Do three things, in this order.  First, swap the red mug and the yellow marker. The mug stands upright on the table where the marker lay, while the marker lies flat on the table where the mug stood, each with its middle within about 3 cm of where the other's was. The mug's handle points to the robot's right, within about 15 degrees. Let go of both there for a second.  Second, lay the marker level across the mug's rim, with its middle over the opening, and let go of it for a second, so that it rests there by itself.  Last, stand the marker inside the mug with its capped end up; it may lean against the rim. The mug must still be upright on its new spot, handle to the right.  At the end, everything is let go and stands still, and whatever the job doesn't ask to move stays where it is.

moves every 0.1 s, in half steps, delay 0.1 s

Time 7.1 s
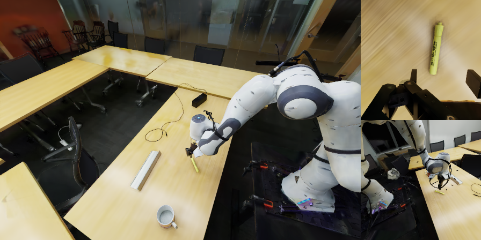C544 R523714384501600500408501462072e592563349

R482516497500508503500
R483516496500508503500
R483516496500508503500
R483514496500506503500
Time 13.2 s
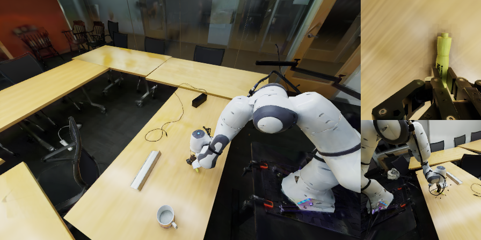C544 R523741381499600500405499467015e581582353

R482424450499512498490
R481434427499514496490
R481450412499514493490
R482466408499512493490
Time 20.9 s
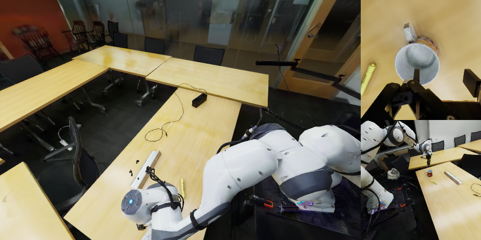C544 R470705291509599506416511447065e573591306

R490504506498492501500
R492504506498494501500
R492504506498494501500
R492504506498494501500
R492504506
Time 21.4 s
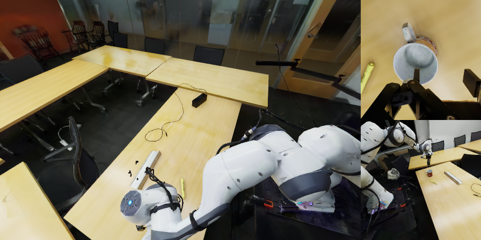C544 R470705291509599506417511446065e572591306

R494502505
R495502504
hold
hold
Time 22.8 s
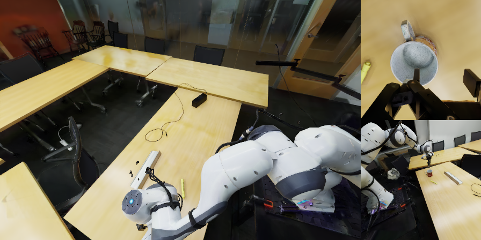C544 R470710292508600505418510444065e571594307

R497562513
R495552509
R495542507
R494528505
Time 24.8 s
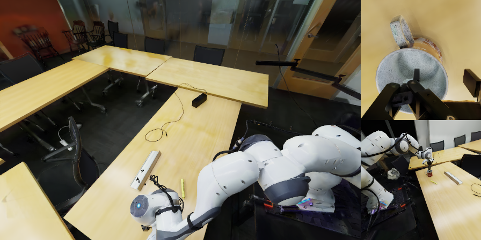C544 R470727294508600505418510444065e569606308

hold
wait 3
R502500499502500499460
R502500499502500499460
R502500499502500499460
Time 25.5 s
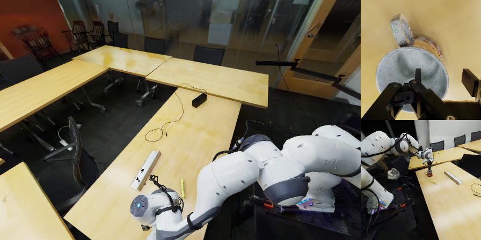C544 R470727294508600506418510444057e569606308

R503500500502500499460
R503498500502500499460
R503498500502500499468
R503498500502500499478
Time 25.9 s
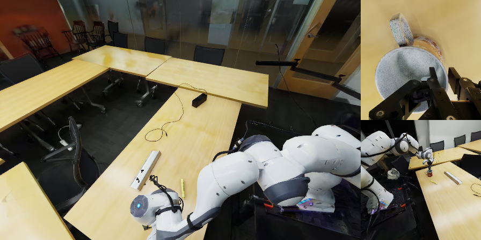C544 R470728294508600506418510444018e569606308

R503498500502500499487
R503498500499500498494
R503498500499500498494
R503486500499500498494
R503472500
R504452502499488498494
R505432503499478498494
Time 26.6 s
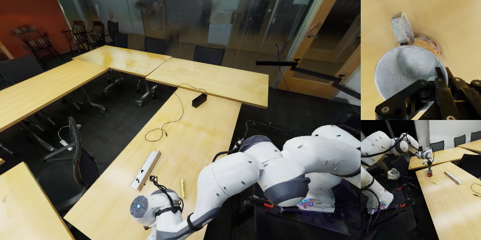C544 R470727294508600506418510443007e569606307

R517416517500464497494
R532408528500456497494
R555422550499452496494
R572438565497450497494
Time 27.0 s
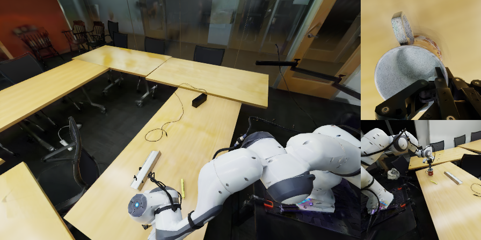C544 R469720296506599509429511431007e570600308

R566458554496460498494
R572468555494460500494
R576474553493458501494
R567474543494464502494
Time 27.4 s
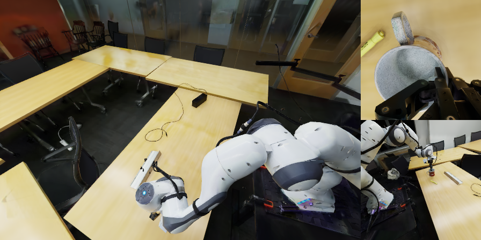C544 R476717307507599511445513417007e572589312

R571472550494462502494
R572468555494458502494
R564468545494462502494
R568468550493460504494
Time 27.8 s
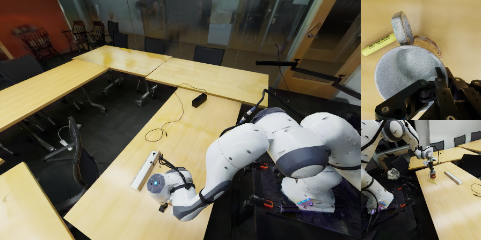C544 R483718316506599512462513409007e574582317

R568468553494458505494
R562468542494462505494
R564468548494460505494
R565466550494458505494
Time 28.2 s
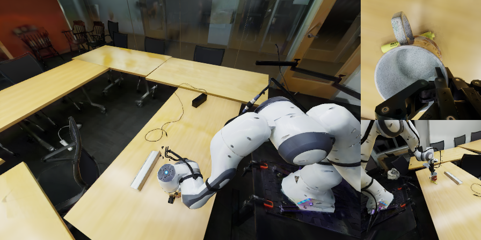C544 R491718326505599512479512403007e577576323

R558466540495462507494
R560466546495460507494
R562466549495458507494
R555466540494462505494
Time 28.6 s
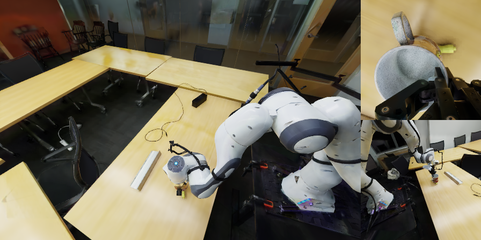C544 R498718335503599512498512401007e580571329

R559466545494460505494
R560466549495458507494
R551466538495462507494
R553466544495460507494
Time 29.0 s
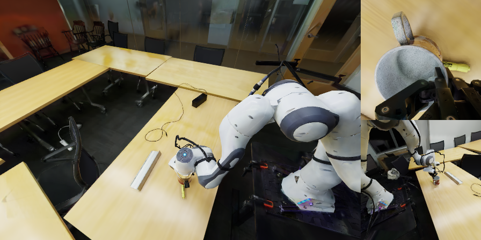C544 R506718345502599511517511402007e583568335

R555466547495458507494
R546466540496462508494
R550466544495460509494
R553464547495458509494
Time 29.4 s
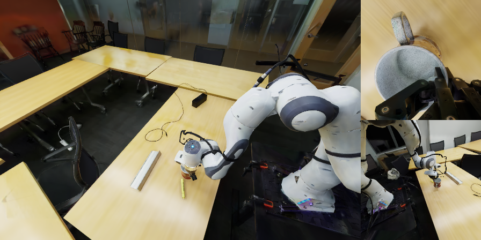C544 R514718354501599511535510407007e587565341

R544464536495462509494
R547464544496460508494
R550464547496458508494
R541464536496462508494
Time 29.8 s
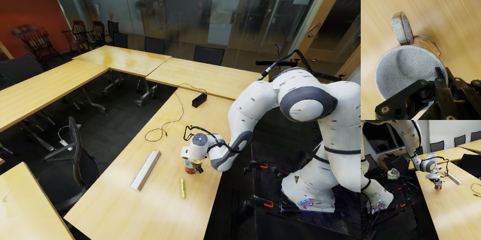C544 R521718364499600510552509415007e591563347

R542472541495460509494
R542478541495456509494
R529478525496464511494
R520490517496466511494
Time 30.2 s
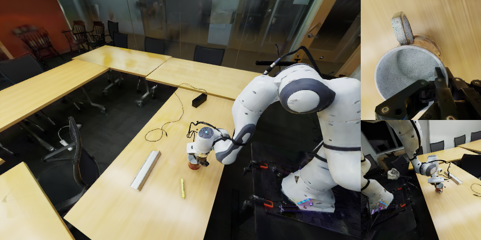C544 R529718372498600508568507427007e595562354

R509502505496464511494
R498500494496472511494
R491510489496474511494
R487514488496478511494
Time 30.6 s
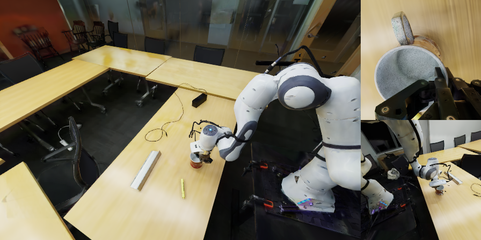C544 R533721376497600507578507438007e597563358

R484510490496482511494
R481508493496486511494
R479506497499490511494
R477504498499492511494
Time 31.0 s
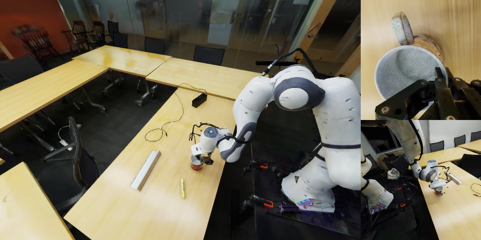C544 R534724375497600506583506444007e596566360

R477504498499494511494
R476504497499496511494
R475500495499496511494
R475498495499496511494
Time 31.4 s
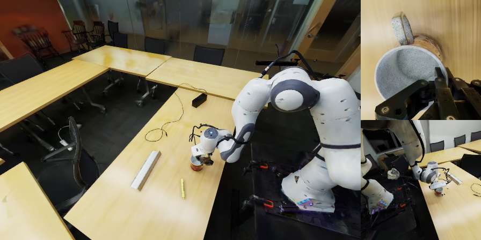C544 R534727375496600506583506445007e595568361

R478498492498498510494
R481498493498498510494
R482498491499498508494
R482498491499498508494
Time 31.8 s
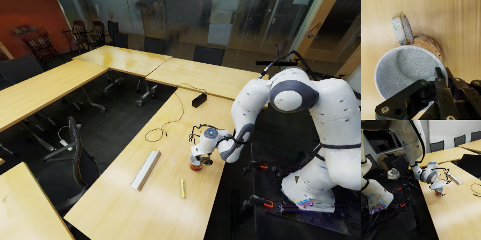C544 R533727376496600506584507445007e594568361

R482498491499498508494
R484498490499498508494
R484498490496498508494
R487498490498500507494
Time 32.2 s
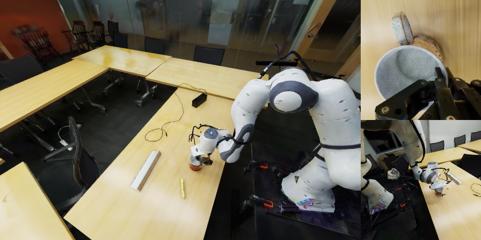C544 R533727376495600506584508446007e594568360

R489496493
R492496494
R495494497
R496494498
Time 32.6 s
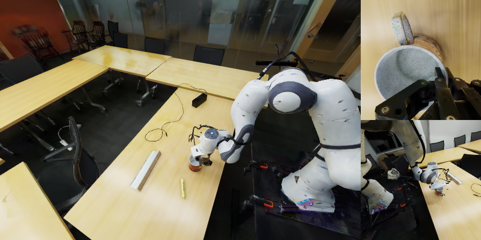C544 R532728375493600505584509446007e594569361

R497494500
R497494500
R497494500
R498494501
R500494500
R500494500
R500494500
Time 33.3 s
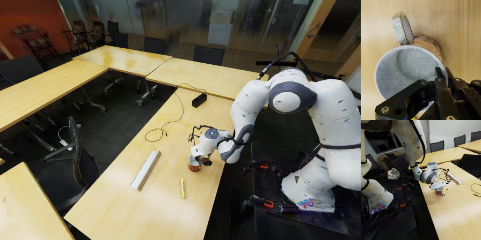C544 R531728374492600505584509446007e593569361

R500494500
R500496500
R500496500
R502496499
R502496499
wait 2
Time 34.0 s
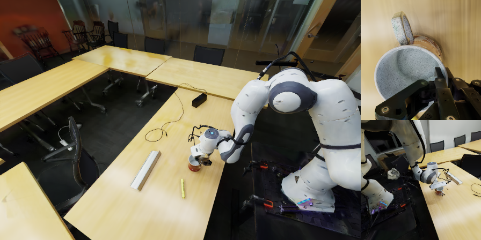C544 R531727375492600505583510446007e594569360

R504500499
R504500499
R504500499
R504500499499500498540
R504500499500500500540
R504498499500500500540
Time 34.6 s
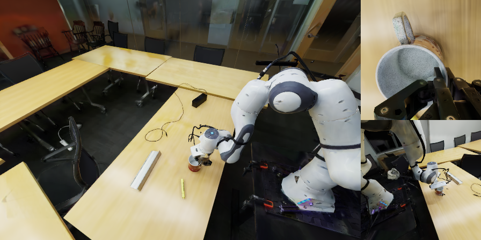C544 R531727375491599505584510446014e594569360

R507502499499500498540
R507506499499500498537
R506508500499500498528
R506494500499500498519
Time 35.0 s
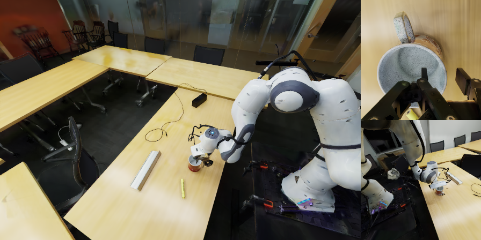C544 R531726374491599506584510446050e594568360

R504480499499500498510
R504454499
R509430498
R504406489499484496500
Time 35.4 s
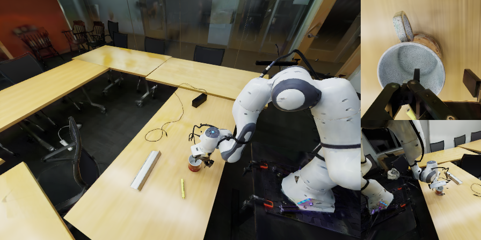C544 R531724374491599505583510445065e596566360

R498394478499470493500
R479416460499462493495
R462446446499462493495
R453476435496464493500
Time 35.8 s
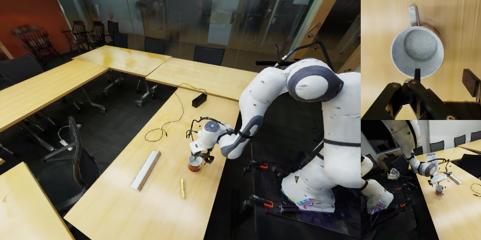C544 R528711371492600504589509456061e603558360

R442496428496466493500
R431506433496468493500
R421512433495468494500
R414522431495468494500
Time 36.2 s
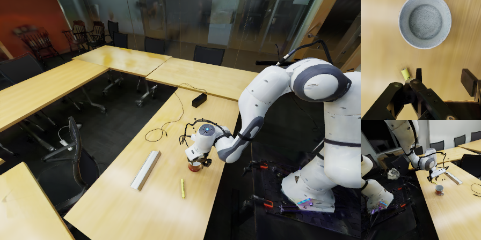C544 R522707360495600503596506471059e603557357

R412528430494466492500
R418530436494470492500
R424538441495472494500
R432542450493474495500
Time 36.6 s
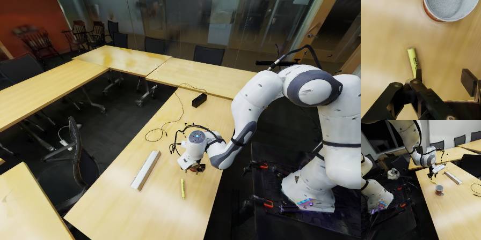C544 R513708350497600503599503486059e597562356

R441546458493478495500
R454540470495484497500
R461538478496486495495
R466536481497486497495
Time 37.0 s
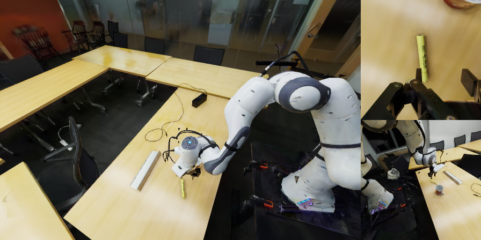C544 R507712344499600501600501496059e592567355

R467532483497488497500
R469532484497488497500
R474526491499490498500
R474526491499492498500
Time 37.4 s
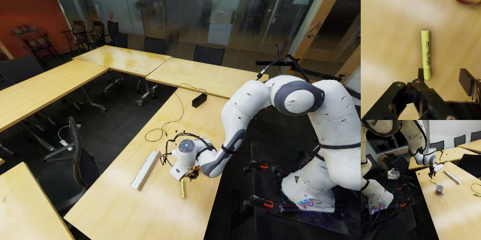C544 R505714342500600500600500500054e590570355

R477528491499492498500
R477526491499492498500
R478526492500492497500
R479526494500492497500
